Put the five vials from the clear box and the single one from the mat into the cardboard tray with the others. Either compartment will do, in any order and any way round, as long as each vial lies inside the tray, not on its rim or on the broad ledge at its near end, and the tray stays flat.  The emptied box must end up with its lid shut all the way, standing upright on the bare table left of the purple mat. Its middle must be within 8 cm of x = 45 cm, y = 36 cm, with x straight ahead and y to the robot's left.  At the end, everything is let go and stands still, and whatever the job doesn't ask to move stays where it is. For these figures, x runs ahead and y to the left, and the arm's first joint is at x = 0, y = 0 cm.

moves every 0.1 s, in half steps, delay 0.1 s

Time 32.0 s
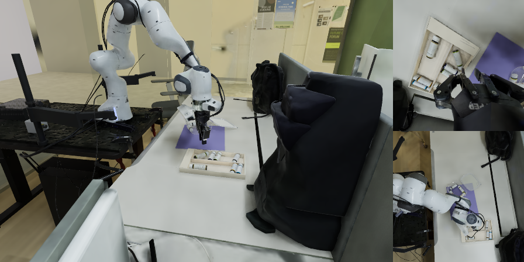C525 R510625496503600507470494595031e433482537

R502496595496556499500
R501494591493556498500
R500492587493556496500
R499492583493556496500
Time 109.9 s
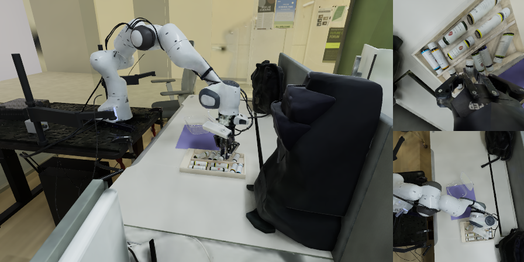C525 R536639481498600502430497571022e451510531

R505496497
R507490496
R507488496
R507488496
R507488496
R507488496
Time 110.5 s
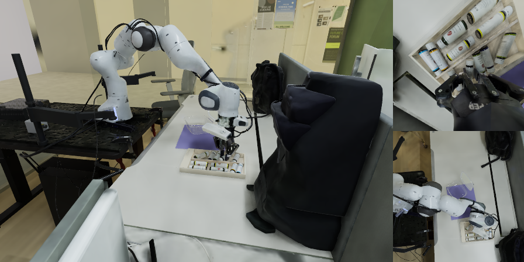C525 R536640481498600502430497571022e451510531

R507488496
R503488497
R501490498
R498490499
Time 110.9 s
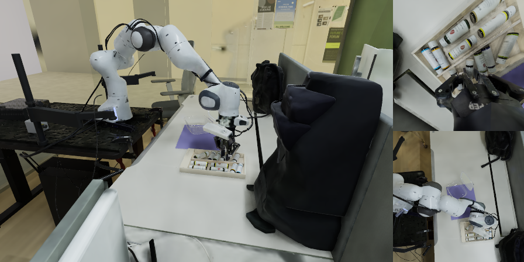C525 R537640481499600500429499570022e451510531

R498490501
R499492502
R499492504
R497494503
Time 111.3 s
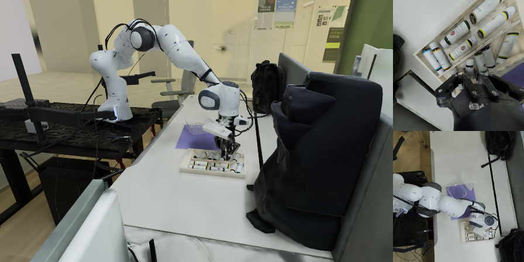C525 R537639480499600500430499571022e450510530

R495496503
R493498504
R493500504
R493500504
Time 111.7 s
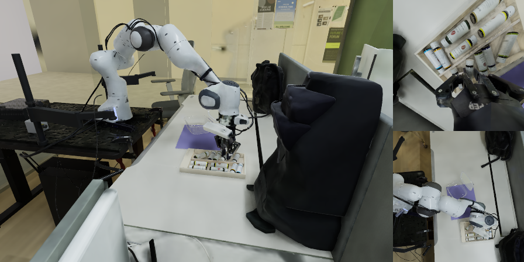C525 R537639480500600500430499571022e450510530

R493500504
R494500502
R496500501
hold
hold
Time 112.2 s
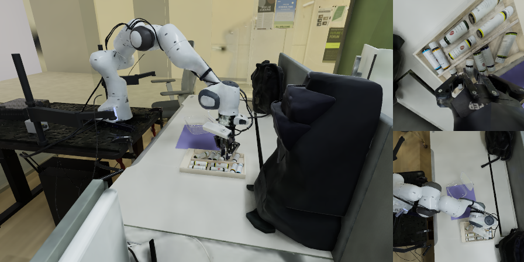C525 R537639481499600501430499571022e450510530

hold
R500500500500500500514
R500498500500500500509
R500498500500500500508
hold
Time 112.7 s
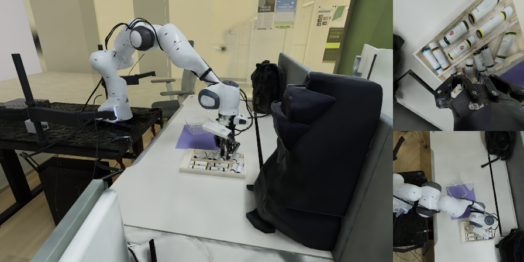C525 R537639481499600501430499571030e450509530

R495474503501502502500
R489448507
R487428520502508501500
R482418534505512503500
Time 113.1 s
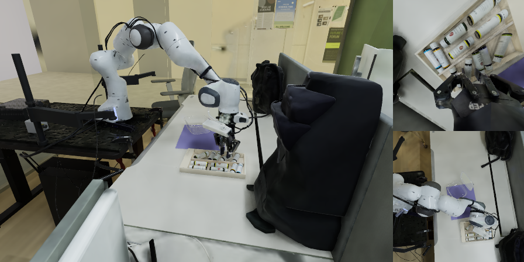C525 R536635481498600501430498572031e449507531

R478432557507516502500
R475452577507516504500
R473474594509516502500
R473486602511516501500
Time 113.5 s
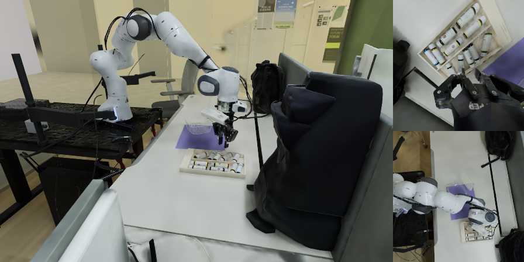C525 R533625487496600502435496576031e446498535

R473492602510516499500
R476490599510516499500
R479488594508516498505
R481488594507516496505
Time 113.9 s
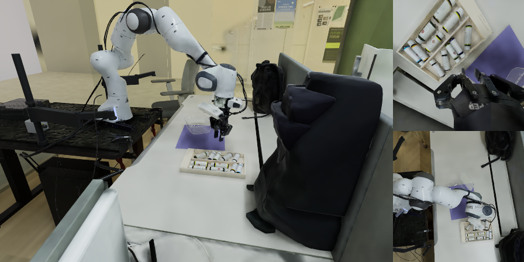C525 R528624501492600506441491580031e444492540

R483488593507516496510
R483488593507516496506
R483488593507518496500
R485486593507518496500
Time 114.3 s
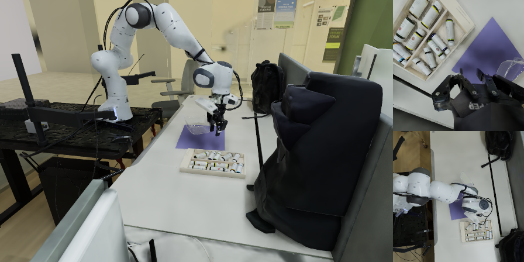C525 R524623515490599508446488583042e442486545

R485486593507518496500
R487486592507516494500
R487486592507516494500
R487486592507516496500
